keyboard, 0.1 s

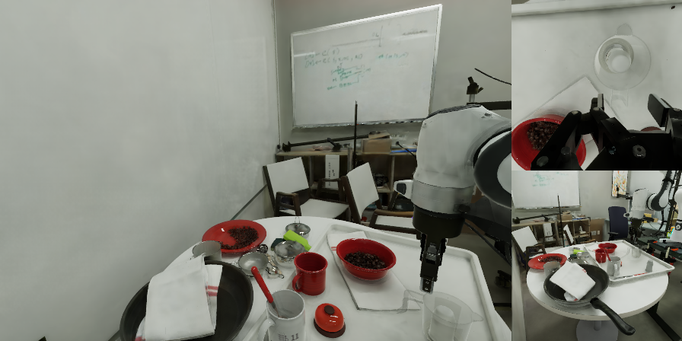R 329 360 413, -1 100 1, -62 0 -78, 55. Camera 497, -2 24 97, 100 7 0

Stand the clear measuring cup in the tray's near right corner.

> a2 f1 w2
